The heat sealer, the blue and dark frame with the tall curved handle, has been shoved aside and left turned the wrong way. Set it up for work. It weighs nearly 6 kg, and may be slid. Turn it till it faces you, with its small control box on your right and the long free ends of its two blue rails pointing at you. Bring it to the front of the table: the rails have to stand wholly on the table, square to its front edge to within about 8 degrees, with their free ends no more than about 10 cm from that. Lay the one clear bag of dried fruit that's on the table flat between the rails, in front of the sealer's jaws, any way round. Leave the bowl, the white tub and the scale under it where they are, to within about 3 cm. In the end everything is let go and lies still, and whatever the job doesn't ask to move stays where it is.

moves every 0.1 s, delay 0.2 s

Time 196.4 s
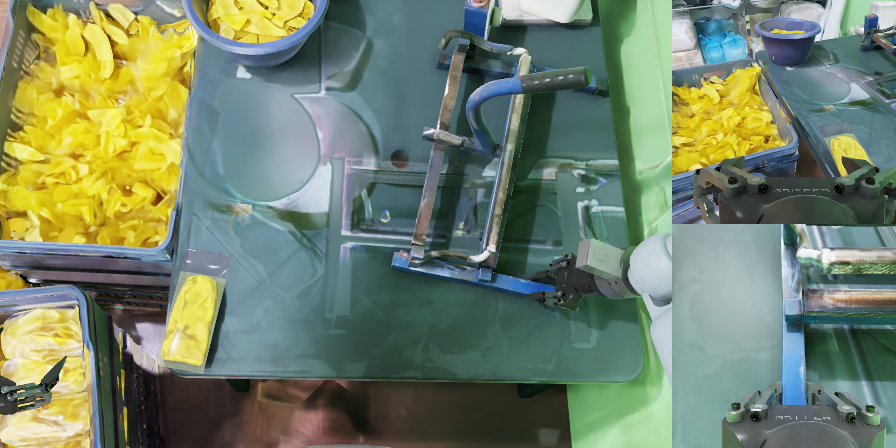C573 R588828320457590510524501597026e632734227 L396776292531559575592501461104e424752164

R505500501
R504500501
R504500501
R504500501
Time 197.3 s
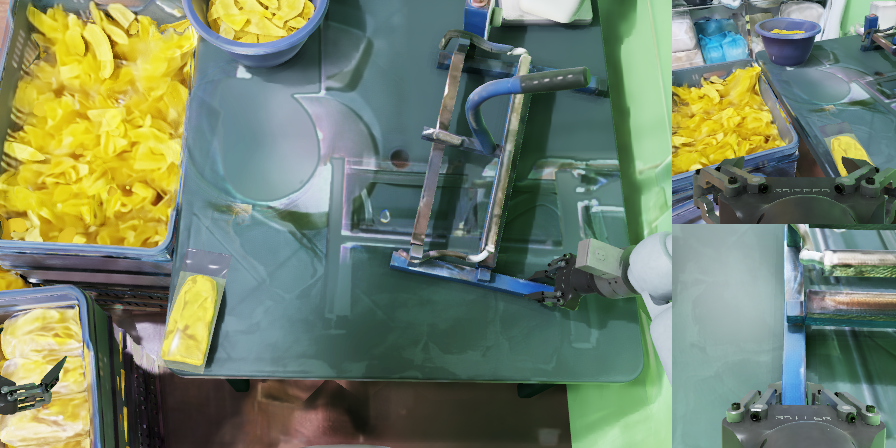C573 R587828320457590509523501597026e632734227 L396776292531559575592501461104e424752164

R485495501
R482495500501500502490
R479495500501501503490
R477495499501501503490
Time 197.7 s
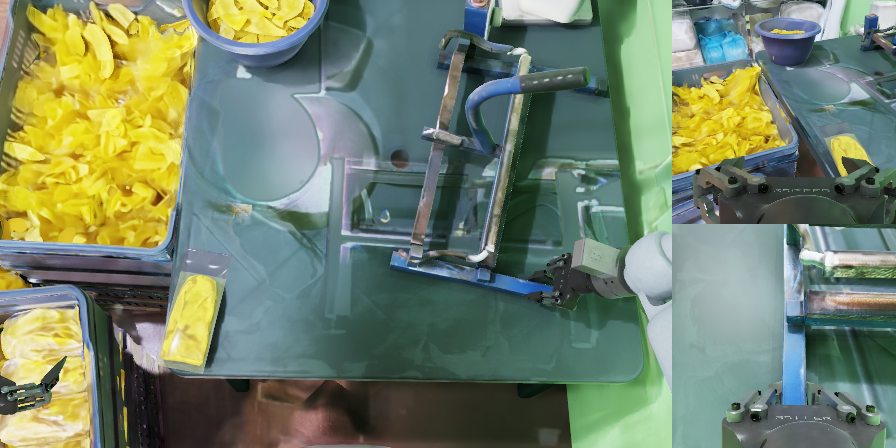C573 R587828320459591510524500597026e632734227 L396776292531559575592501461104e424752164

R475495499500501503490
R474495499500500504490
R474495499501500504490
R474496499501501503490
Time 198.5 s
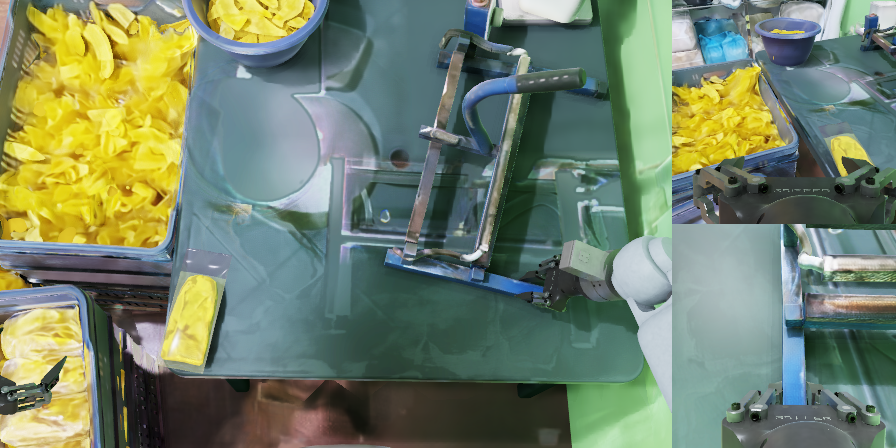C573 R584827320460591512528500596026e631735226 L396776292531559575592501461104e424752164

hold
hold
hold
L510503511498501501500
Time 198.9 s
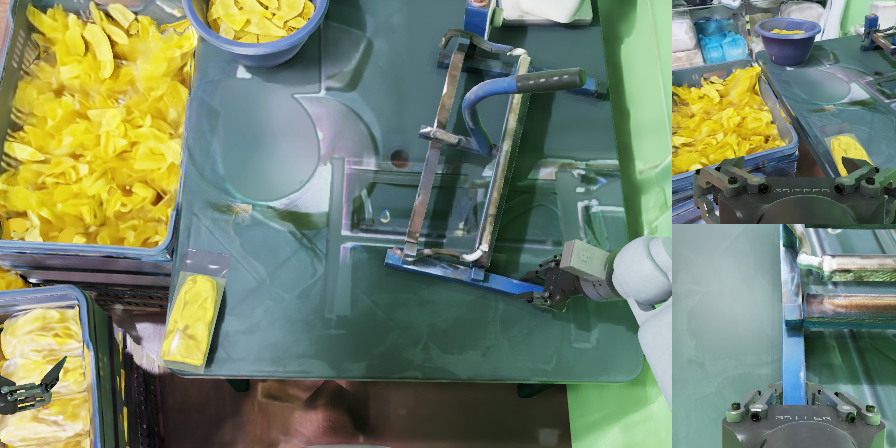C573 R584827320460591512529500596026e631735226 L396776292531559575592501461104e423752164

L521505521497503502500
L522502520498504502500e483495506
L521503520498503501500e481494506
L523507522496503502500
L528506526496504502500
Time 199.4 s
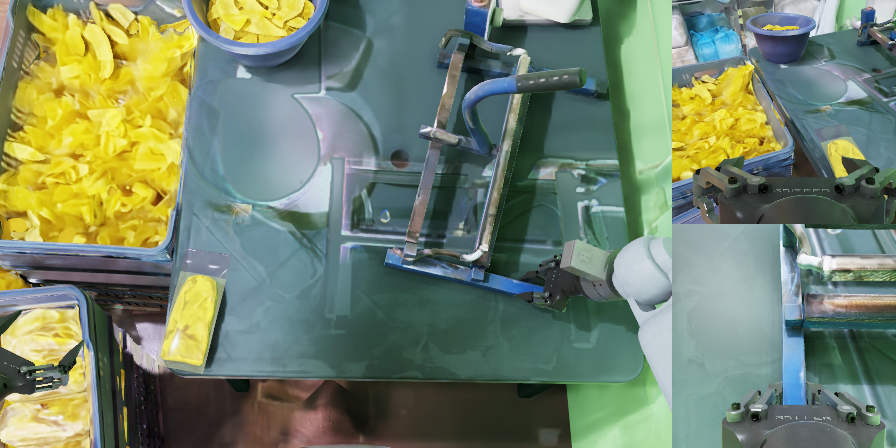C573 R584827320460591512529500596026e631735226 L402778299532562572591501458104e419751167

L519502518498503501500
L519502518498503501500
L521505522497503502500
L527505526497504502500
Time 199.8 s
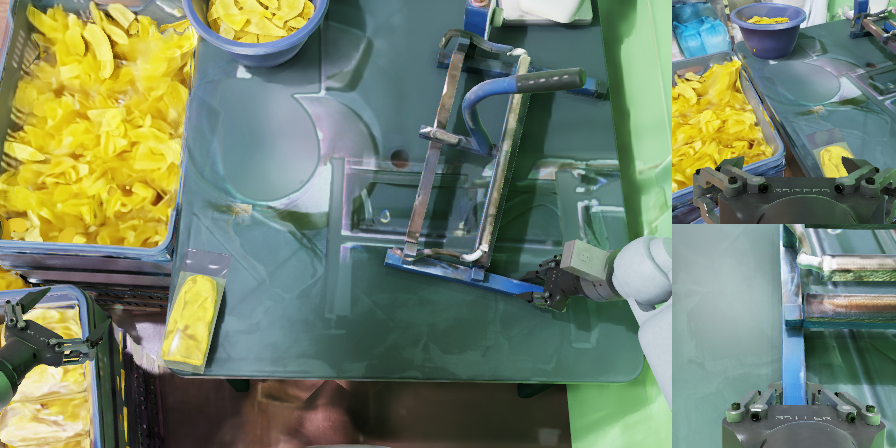C573 R584827320460591512529500596026e631735226 L411780308533566567589501455104e411750172

L518503517498502502500
L516510511495503503500e441444512
L524510517495504502500
L526510520495504503500
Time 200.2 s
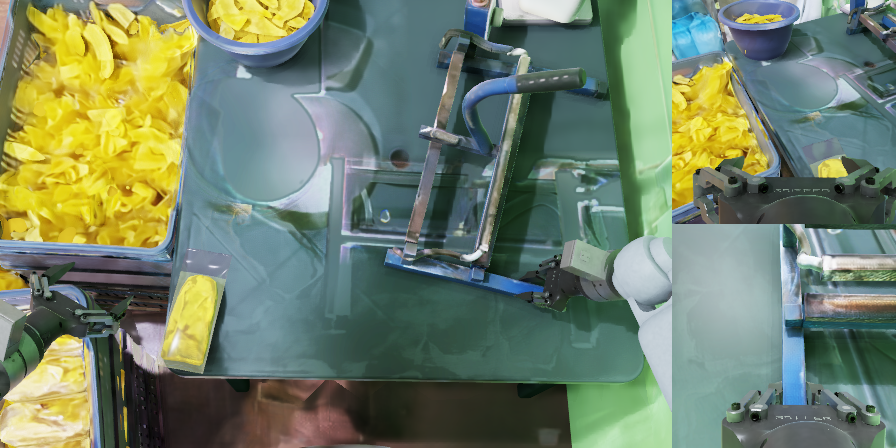C573 R584827320460591512529500596026e631735226 L419781317534569564588501452104e396740178

L518508513497502502500e470468530
L517506513497503503500e476472532
L525508516496503502500
L528506521496504503500
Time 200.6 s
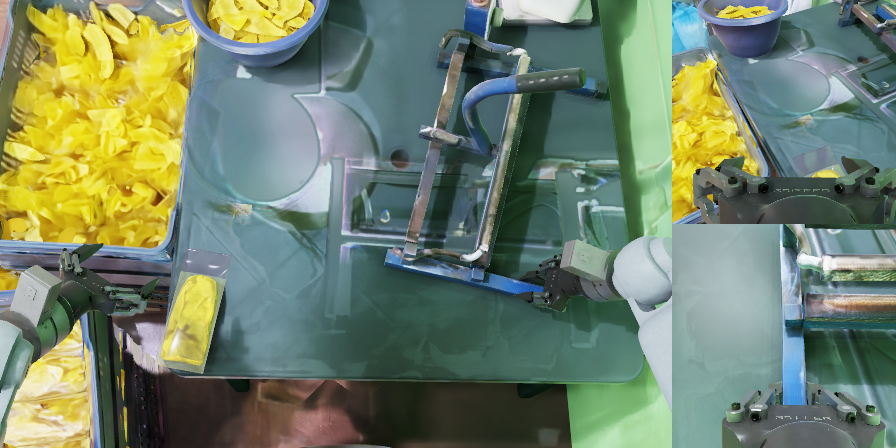C573 R584827320460591512529500596026e631735226 L428784324535573559585501448104e379724191

L518505514497502502500e486477537
L516503514498502502500
L526506515497503502500
L530505519497504502500e495481552
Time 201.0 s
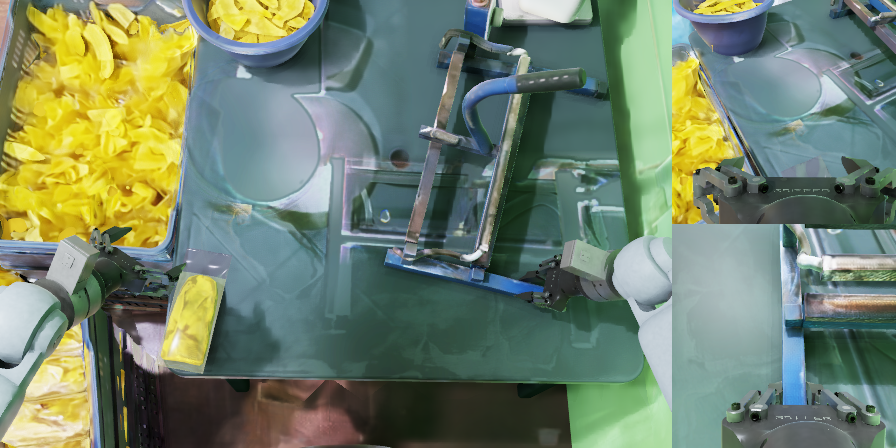C573 R584827320460591512529500596026e631735226 L437786331535577554583501445104e372716207

L517502514498502502500e497484536
L518502514498501502466
L527504514498501502466
L533504515498501502475
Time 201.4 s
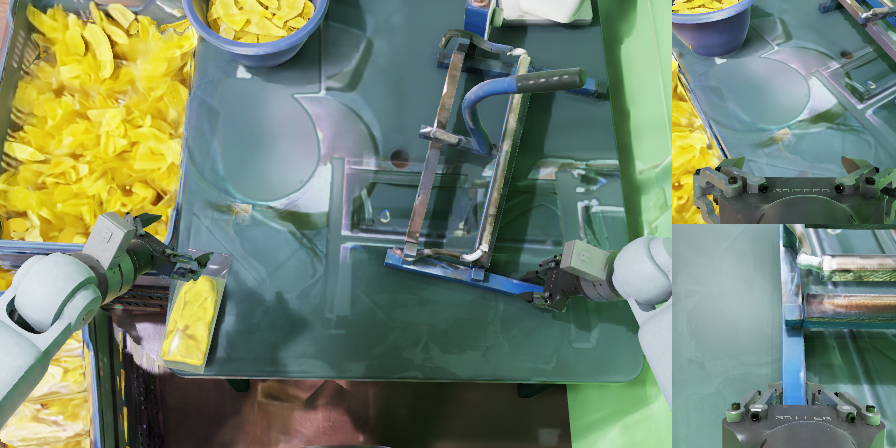C573 R584827320460591512529500596026e631735226 L447788336536580549581499442100e371711223

L520502511499501502493
L520501511501499501500
L527505511501495500500
L538506508500496499500
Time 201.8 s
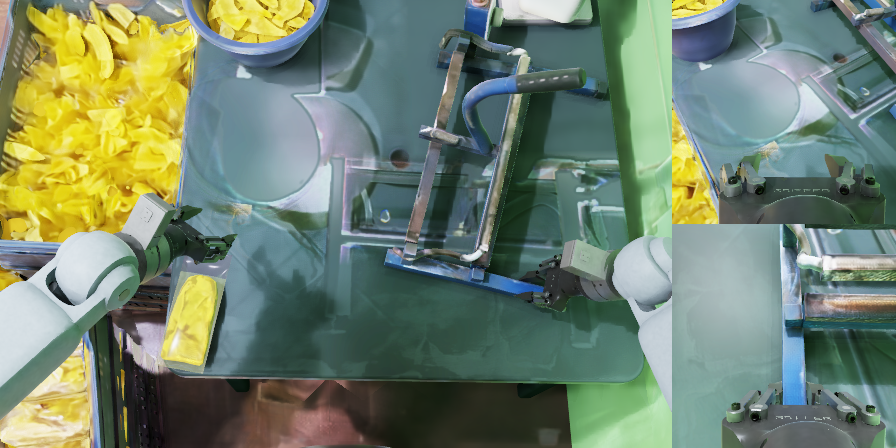C573 R584827320460591512529500596026e631735226 L458790341534581547581500442071e373710237

L524503505e509504520
L523503505501498500500
L527504508501495500500
L539505504500496499500
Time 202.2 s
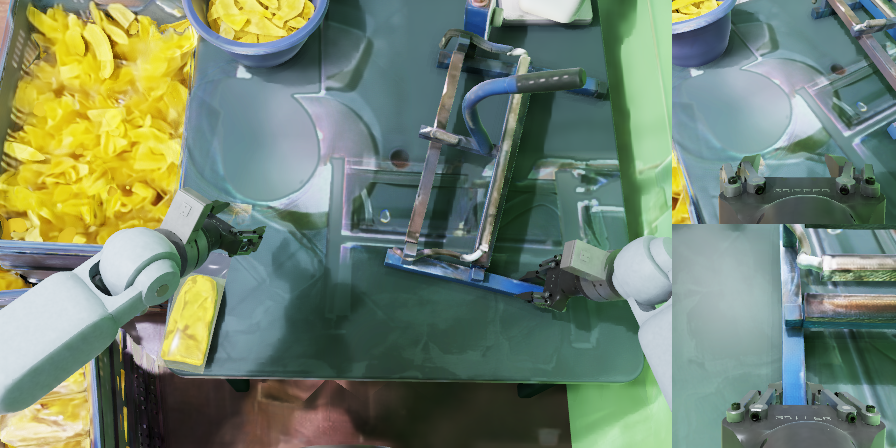C573 R584827320460591512529500596026e631735226 L469792346531581551585501447071e379715247

L524503504e512501522
L524502504501497499500e512498523
L527503506501495501500
L539505501500496500500
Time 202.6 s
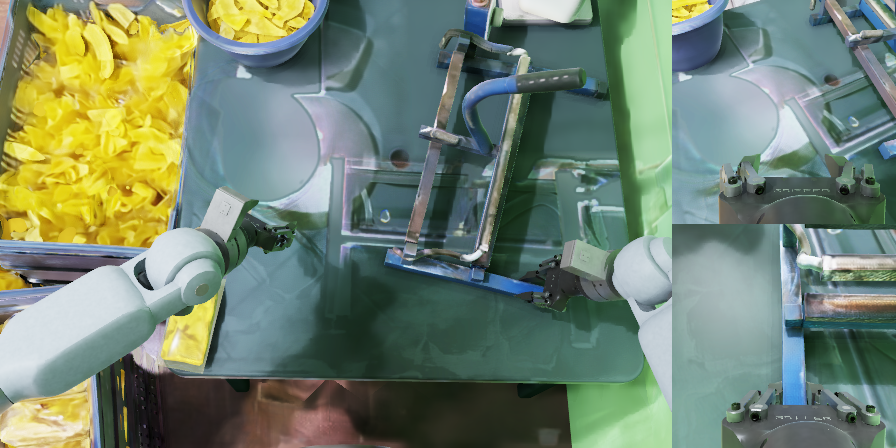C573 R584827320460591512529500596026e631735226 L481793348529580553588500452071e385720256

L525504501
L522504500501497499500e515499519
L528505501501495500500e521500525
L538504499501496500500
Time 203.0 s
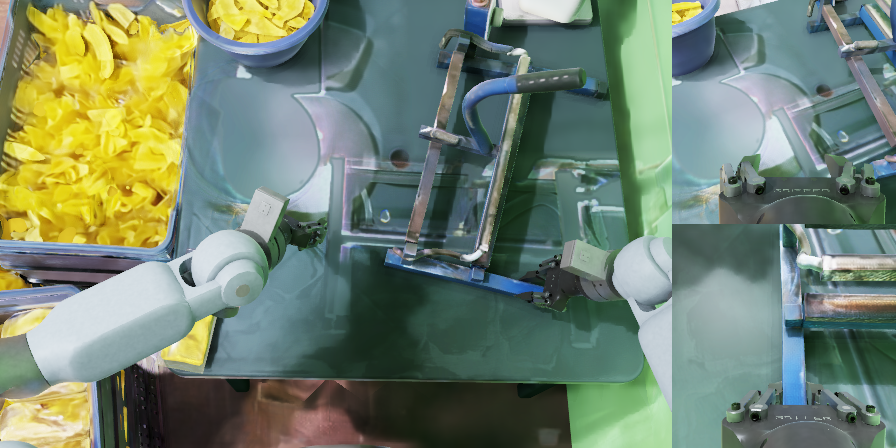C573 R584827320460591512529500596026e631735226 L492794348527580554590500456071e392723264

L524503500
L522505500500497500500
L528505501500496500500e528507519
L539505497500496499500e534509521
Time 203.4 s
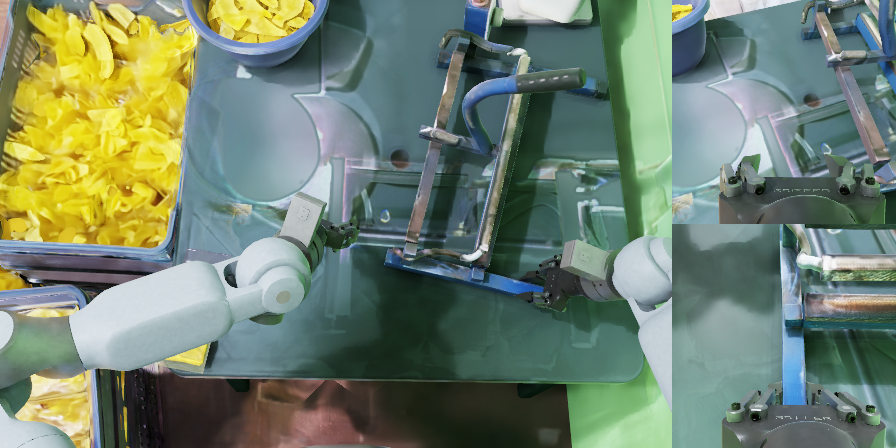C573 R584827320460591512529500596026e631735226 L504796349523579557592501462071e403726273

L522503501501497501500
L523504500500497500500
L527505500500495500500
L535505498500496499500
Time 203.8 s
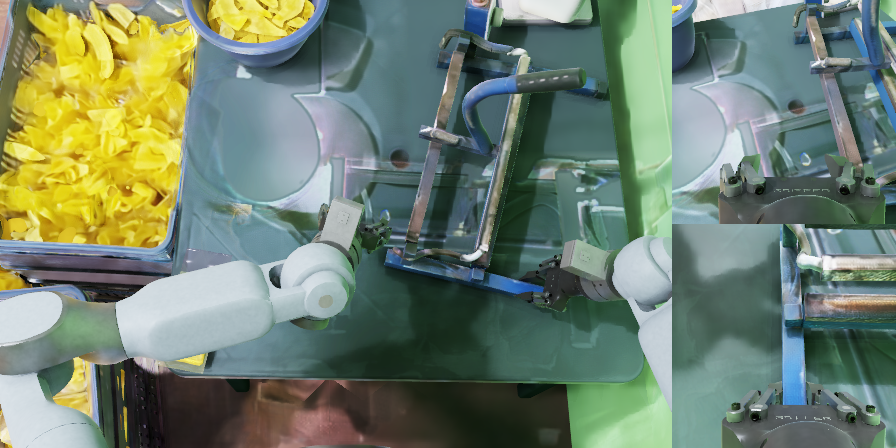C573 R584827320460591512529500596026e631735226 L516796349522578559594500465071e412729278

L523504500500497500500
L517504501500497500500
L517503501501497500500
L517503500501497500500
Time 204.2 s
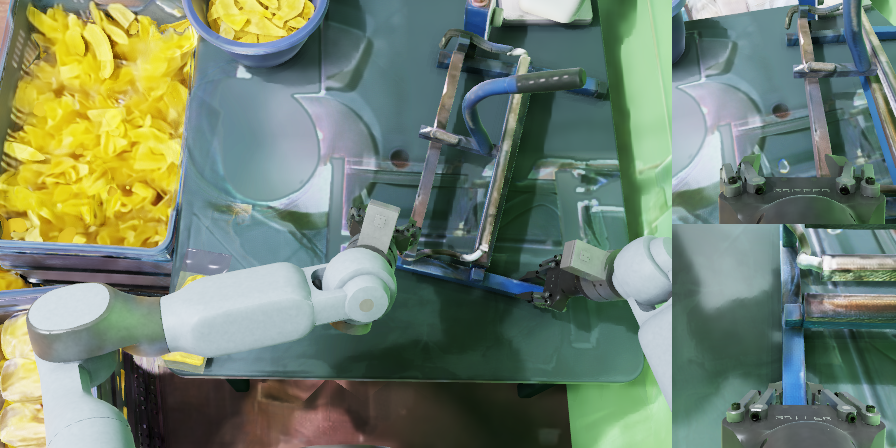C573 R584827320460591512529500596026e631735226 L527798348519578560595500470071e424734282

L512503500
L510503500
L508503500500498500500
L506503500
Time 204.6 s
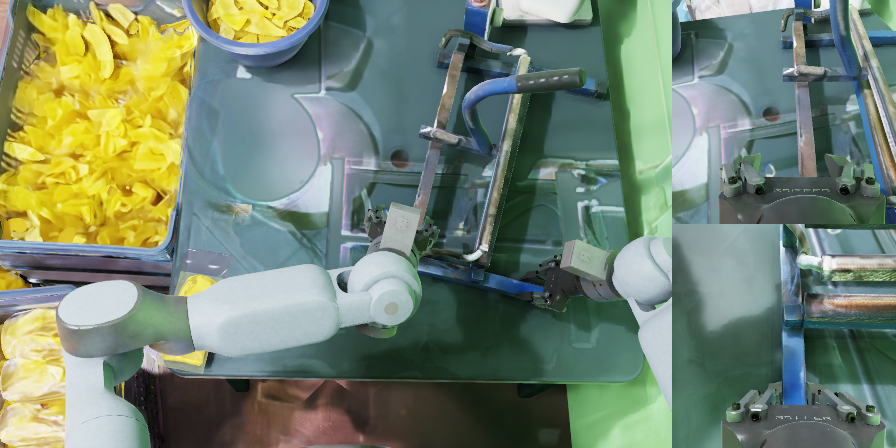C573 R584827320460591512529500596026e631735226 L534798349517577561596500473071e431736283

L505502499
L505501500
L505501500
L505502500500499500500
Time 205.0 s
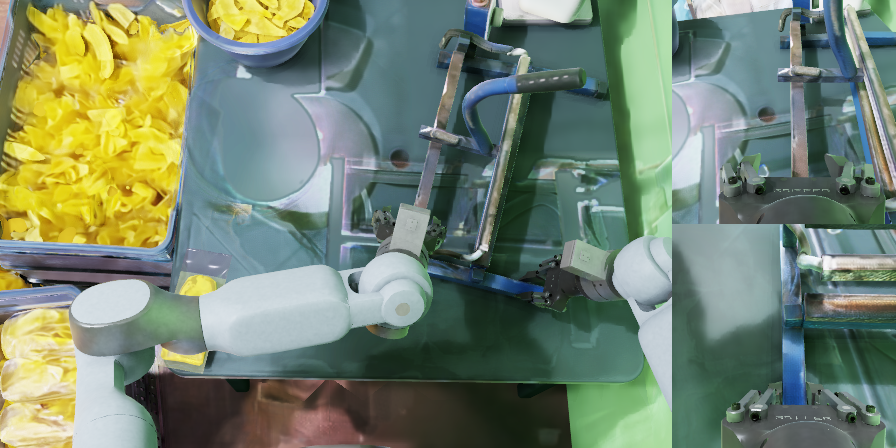C573 R584827320460591512529500596026e631735226 L536799349517577561597499474071e434737284

L503502500
L502501500
Le501496503
Le501496503
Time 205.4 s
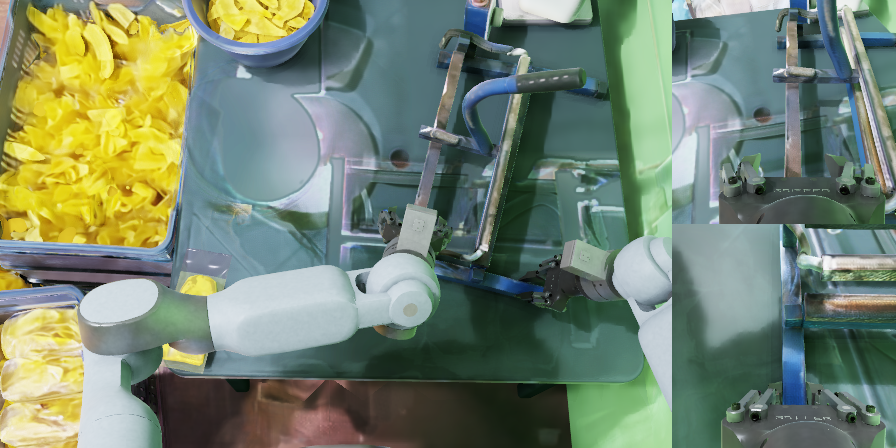C573 R584827320460591512529500596026e631735226 L538799348516577561597499475071e436737284

hold
hold
hold
hold
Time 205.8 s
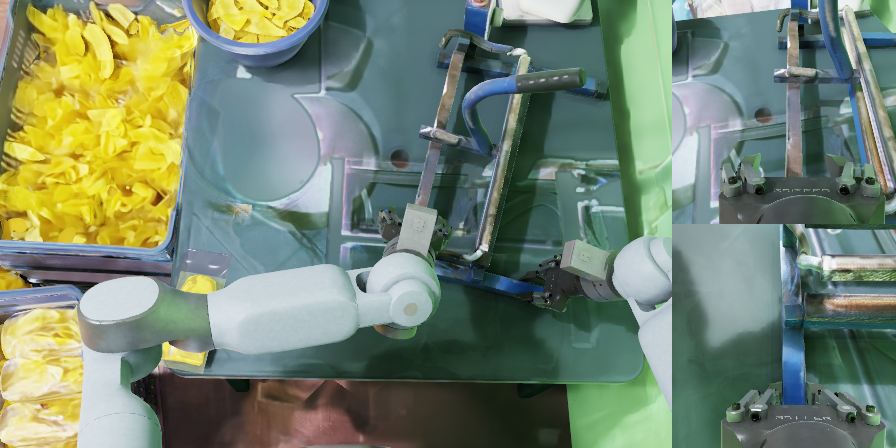C573 R584827320460591512529500596026e631735226 L538799349516577561597499475071e436736285

hold
L503513503
L506524506
L503533505500500501489
L500533505500499501489
L498528503499499501482
L498523502499500500488
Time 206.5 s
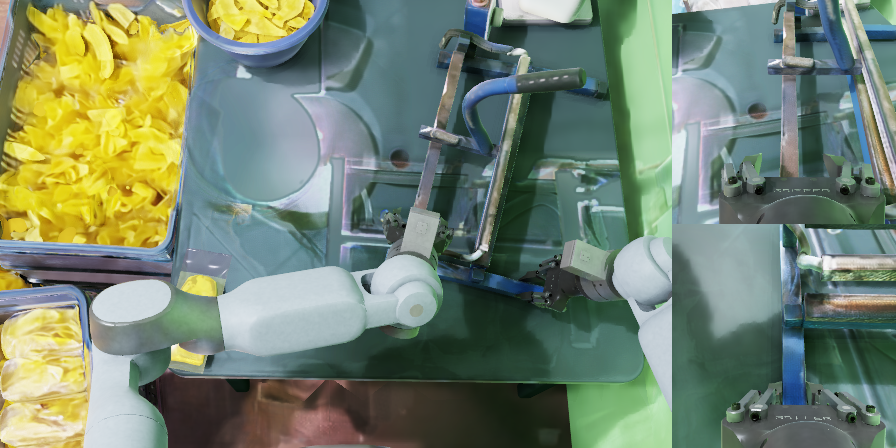C573 R584827320460591512529500596026e631735226 L540808351517577562597499475066e439739284

L499515502500500500484e502510493
L498511500500499501489e502509493
L500504499500499500460
L500500501500500500460
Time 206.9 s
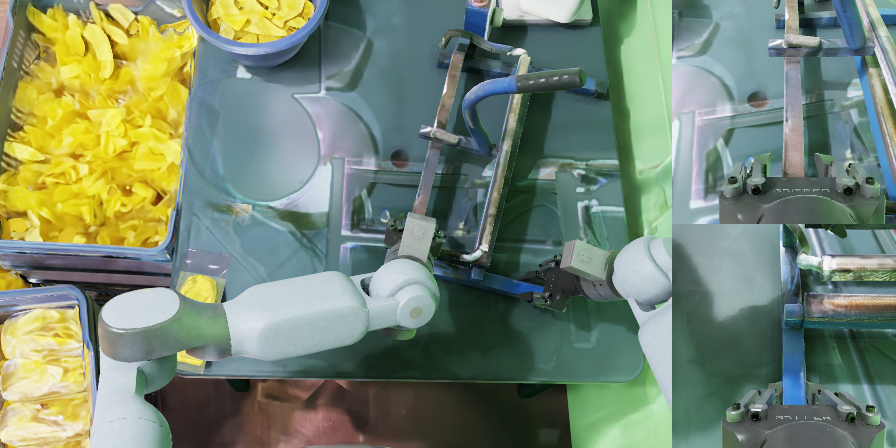C573 R584827320460591512529500596026e631735226 L540816351516577561597500475047e441741282

L499499501500500500467
L501499500500500499478
L501499500500500499478
L501499500500500499478
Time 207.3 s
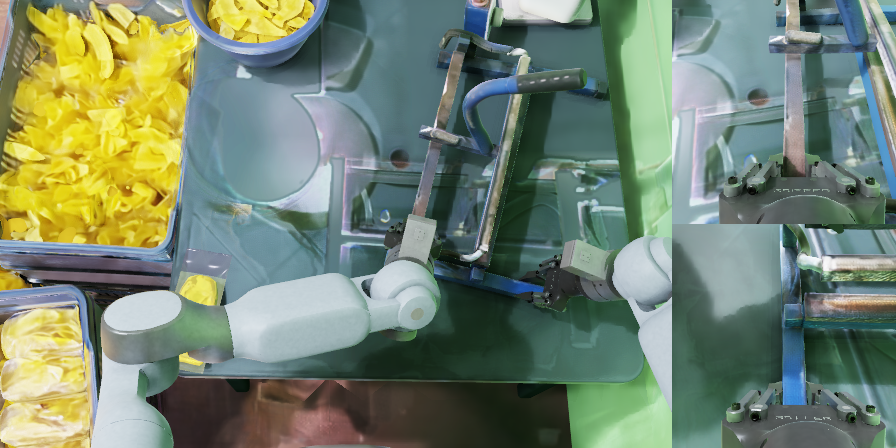C573 R584827320460591512529500596026e631735226 L540817351515577562597501475022e441742281

R499500500500498502490 L499498503
R496499500501496505490 L497496506
R493499499500497504490 L493496509
R490499499 L490496511
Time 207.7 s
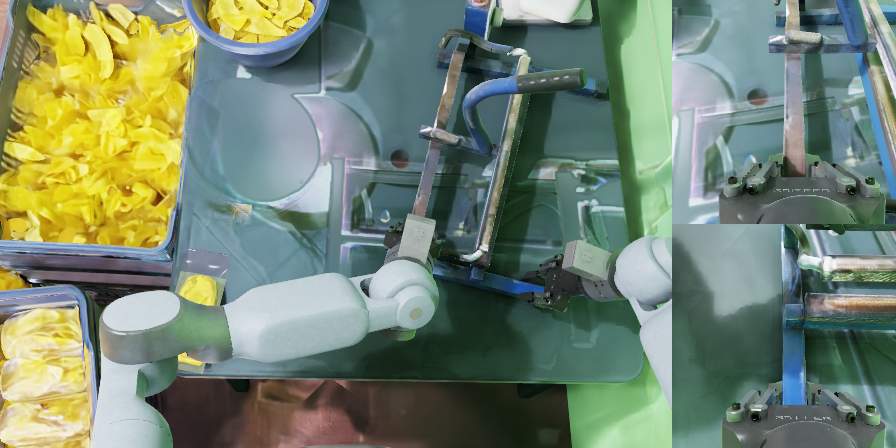C573 R584827320458590512527500596026e631735226 L540817351516578561597500475022e440742281

R486498498500500501490 L486495513501500501490
R483498498500501502490 L483495515
R481498498501501503490 L482495515502500501490
R481498498501501503490 L482495515502501501490
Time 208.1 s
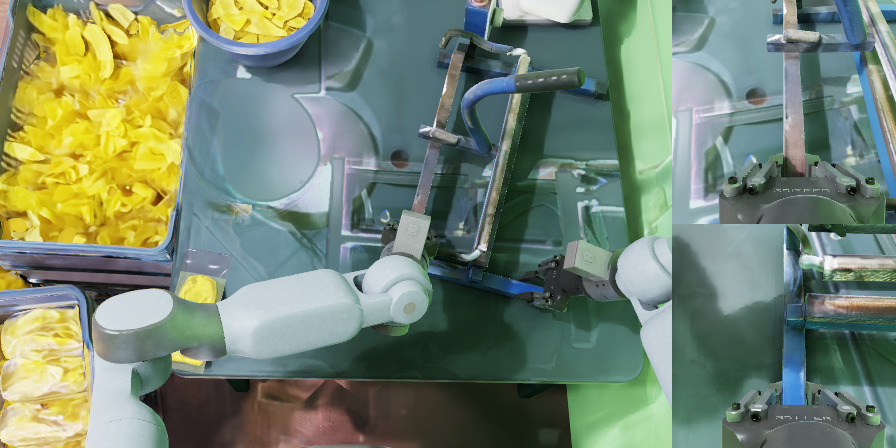C573 R582827320457589512527500596026e631735225 L538817352518578559596498472022e438741281

R480498498501501503490 L482495516
R481498498500502503490 L482494516502500501490
R481498498500502503490 L482494516502500501490
R480498498501501503490 L482494516503501501490
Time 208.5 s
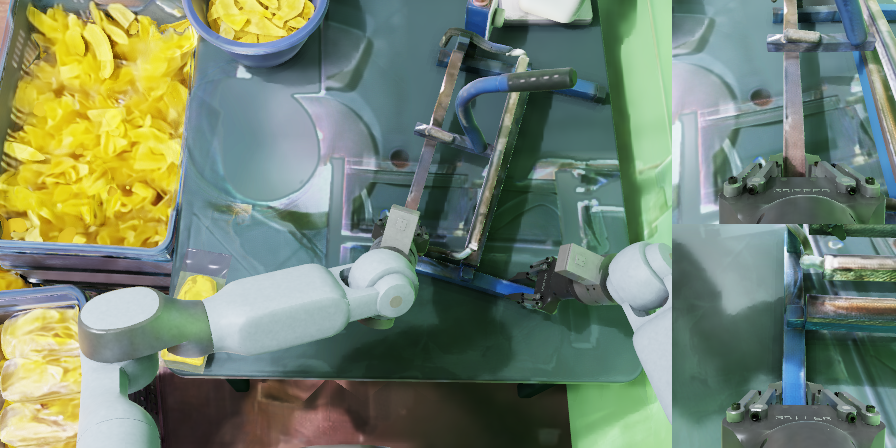C573 R578827320456588514530500595026e631736224 L536817353521579558595498469022e434740282

R482498499501501503490 L483494516503501502490
R481498498500501503490 L482494516503500502490
R500500500500500500490 L500500500500500500490
R500500500 L500500500
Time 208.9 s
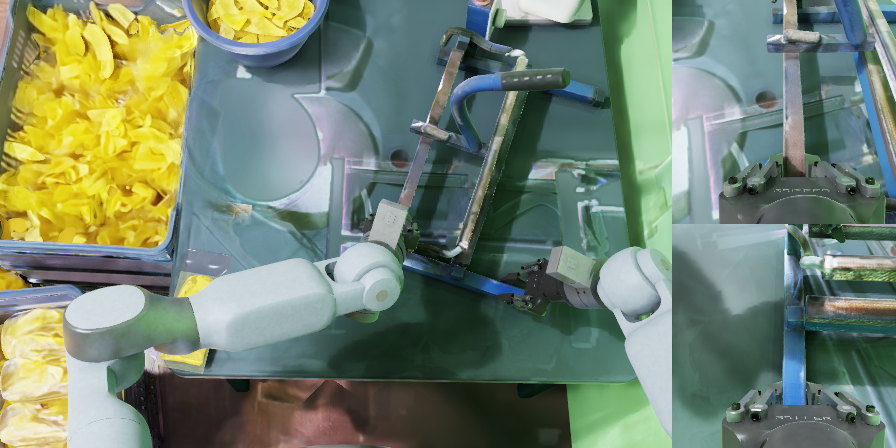C573 R574827320454587516534500594026e630738223 L533817354523578558594498466022e431738282

R497500500 L498499502
R497500500 L498499502
R497500500 L498499502
R497500500 L498499502
